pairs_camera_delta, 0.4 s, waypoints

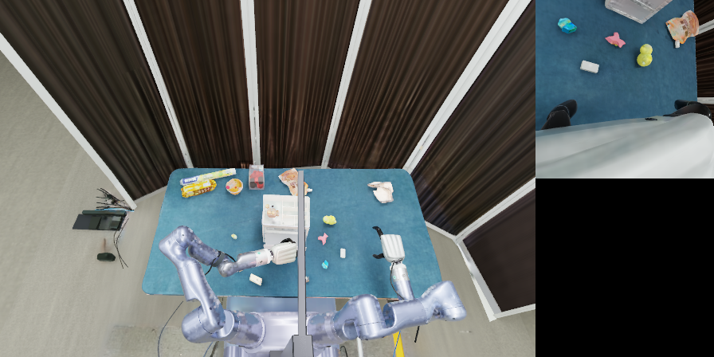R 453 267 1251, -41 2 91, 0 -100 3, 105, tips -7 67 139, -11 157 137, -22 85 85, -38 77 76, -54 79 68. L 72 299 1264, 3 5 100, 100 3 -3, 69, tips -5 82 129, 6 137 143, 19 82 84, 31 76 70, 49 80 63. Camera 1411, -1 -54 -84

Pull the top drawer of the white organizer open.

L: position x=-1 y=+13 z=-9 rotation rx=-3.1 ry=-0.1 rz=+0.1 grip=-16 thumb thumb_x=+0 thumb_y=+0 thumb_z=+0 index index_x=+0 index_y=-1 index_z=+0
